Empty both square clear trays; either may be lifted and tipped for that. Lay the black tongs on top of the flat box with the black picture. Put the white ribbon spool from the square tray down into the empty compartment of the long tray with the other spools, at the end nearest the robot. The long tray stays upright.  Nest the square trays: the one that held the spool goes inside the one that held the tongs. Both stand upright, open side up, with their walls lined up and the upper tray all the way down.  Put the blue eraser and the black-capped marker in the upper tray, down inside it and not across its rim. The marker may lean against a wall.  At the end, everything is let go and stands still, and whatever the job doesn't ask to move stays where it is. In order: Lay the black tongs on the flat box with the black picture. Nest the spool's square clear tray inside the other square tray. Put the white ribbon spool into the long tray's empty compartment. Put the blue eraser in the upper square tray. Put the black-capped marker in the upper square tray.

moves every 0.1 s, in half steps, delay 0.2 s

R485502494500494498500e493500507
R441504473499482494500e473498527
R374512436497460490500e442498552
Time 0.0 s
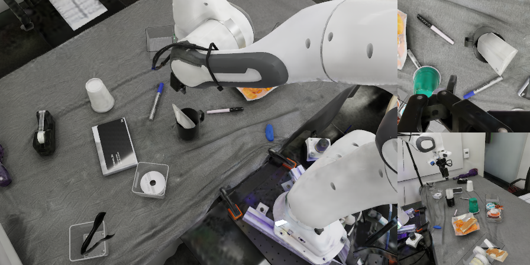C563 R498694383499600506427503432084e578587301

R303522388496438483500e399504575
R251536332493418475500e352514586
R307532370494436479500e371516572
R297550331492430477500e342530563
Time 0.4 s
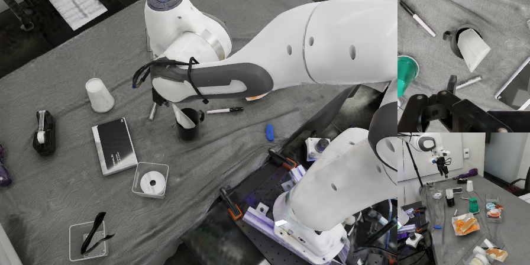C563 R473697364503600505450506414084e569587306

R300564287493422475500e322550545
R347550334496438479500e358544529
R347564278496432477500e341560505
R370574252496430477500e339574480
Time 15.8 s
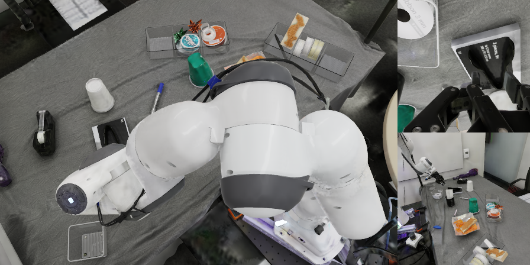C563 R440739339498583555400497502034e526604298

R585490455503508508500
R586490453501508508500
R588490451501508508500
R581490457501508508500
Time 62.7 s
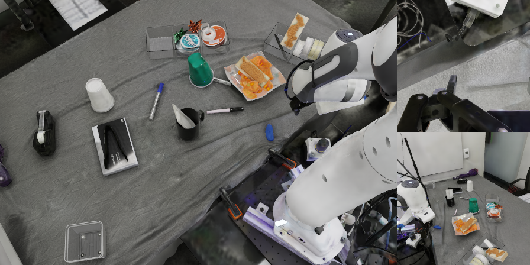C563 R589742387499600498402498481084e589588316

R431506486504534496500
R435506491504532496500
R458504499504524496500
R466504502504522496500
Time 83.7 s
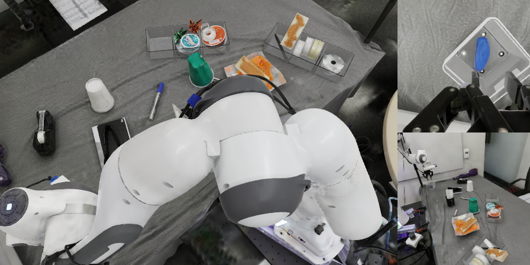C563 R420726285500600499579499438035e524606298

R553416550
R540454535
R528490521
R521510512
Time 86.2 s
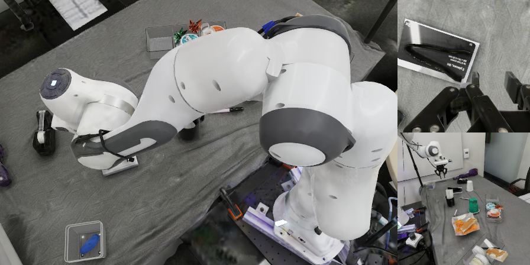C563 R450716357512599509554501416035e541595315

R686498655506548481500e551486534
R711498650504552480500e557486532
R714496620504550480500e557486526
R712496602502548480500e554488520
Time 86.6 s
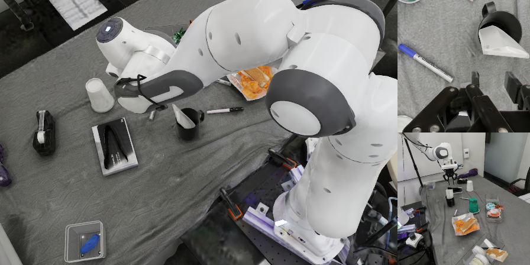C563 R485718391525596508528501404035e550593323

R667494571502540486500e545490513
R597492531501526492500e528492503
R536490502501514494500
R503488488500506496500
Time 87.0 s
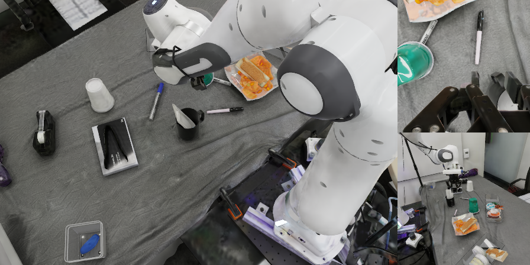C563 R510718404532595503511500401035e555592325

R495490487500506496500
R497490492500506496500
R501490494500506496500
R500490498
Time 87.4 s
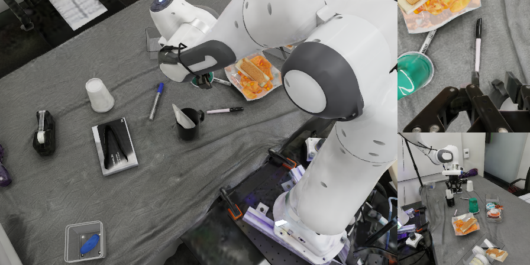C563 R510718402533594503510500401035e556591325

R498492500
R498494502
R496496504
R497498506
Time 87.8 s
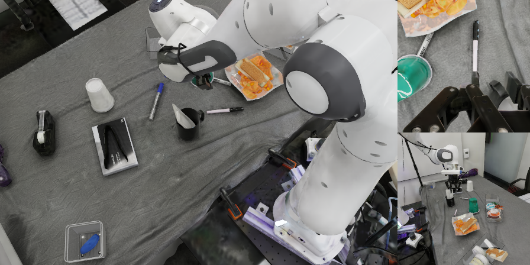C563 R510717401533594503508500400035e556591325

R497500506
R500502504
R500504504
R500504502
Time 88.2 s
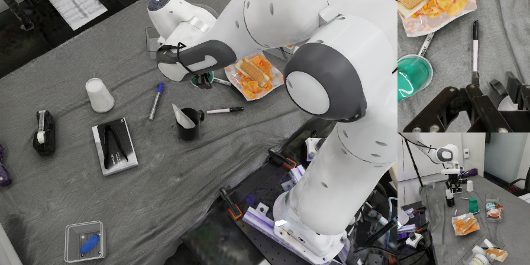C563 R509716402533594503508500400035e556591325

R500504502
R500504502
R500504502
R500504502
R510532503500500500493
R520560504500500500493
R523570507502500500495
R528586505
R532594503
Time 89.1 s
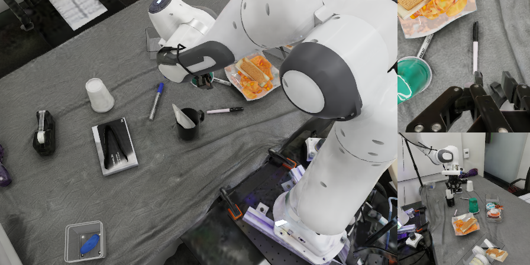C563 R511721402535594502508499400028e554592326

R528584501
R530586501
R532588503
R530578503
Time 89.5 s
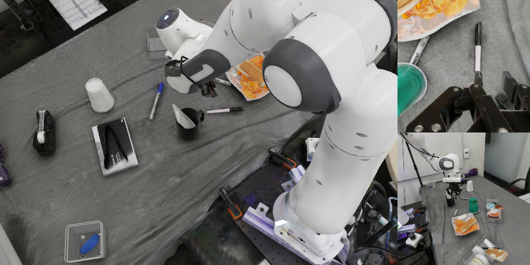C563 R515734403536593502509499400028e549595331

R532582503
R532584503
R530578503
R530572503
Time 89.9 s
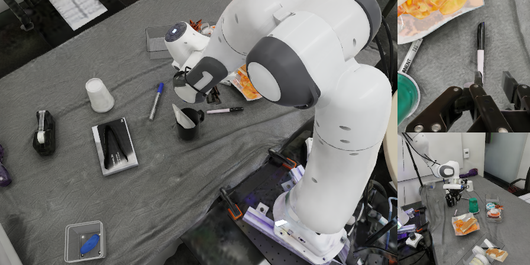C563 R520747403535593502509499400028e544599336

R526562505
R524552505
R520542504
R518534504
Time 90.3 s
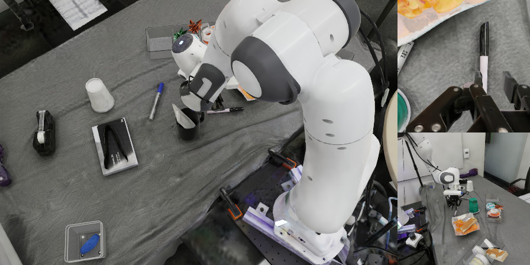C563 R523756403536593502509499400028e540603339

R514528504
R512518503
R512516503
R511514505504502504500
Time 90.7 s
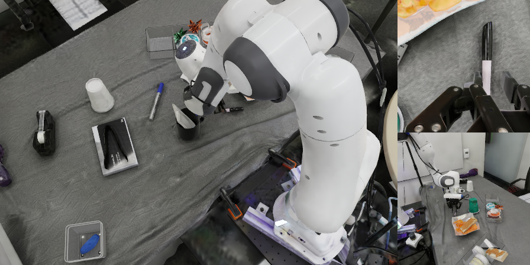C563 R524761403536593502509499400028e537606342

R511516505504502504500
R511518505504502504500
R510514505504502504500
R508508503
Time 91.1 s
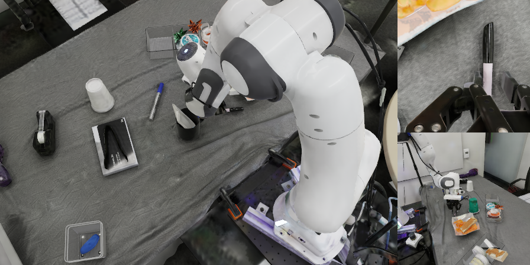C563 R525763403536593502508499400028e537607343

R504504504504502504500
R502500504504502504500
R502500504504502504500
R502500504504502504500
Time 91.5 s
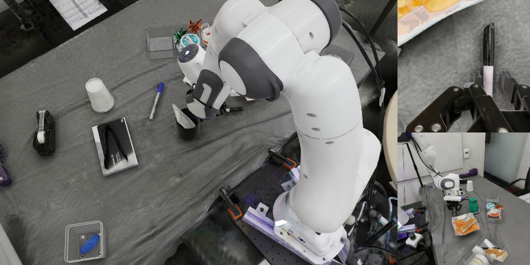C563 R526764403536593502508498400028e536608343

R504500502
R506500501
R504500496
R502498496
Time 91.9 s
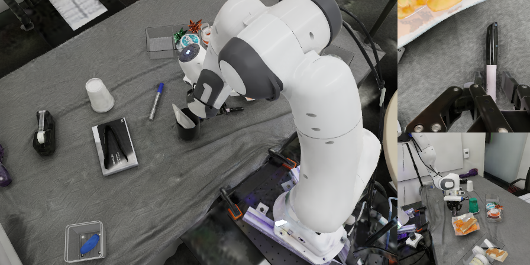C563 R526764404534594503508500400028e536608344

R500498496
R498496498
R498496498
R498496498
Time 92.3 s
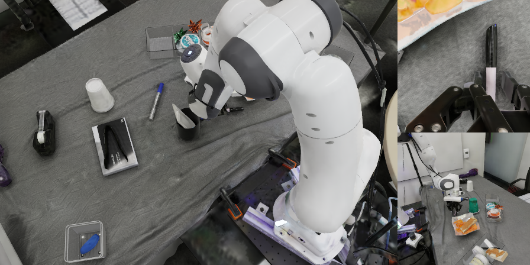C563 R526764404534594503508500400028e536608344

R498496498500500502472
R498496498500500502472
R500496498500500500474
R500496498500500500483
R500496498500500500489
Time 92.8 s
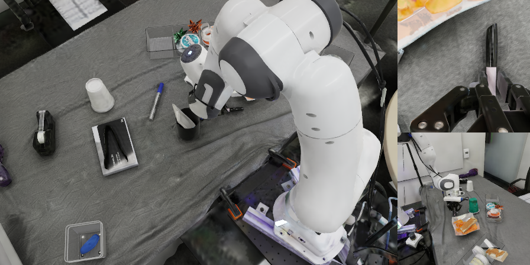C563 R526764404534594503508500400011e536608344

R500496498500500500490
R500496498500500500490
hold
hold
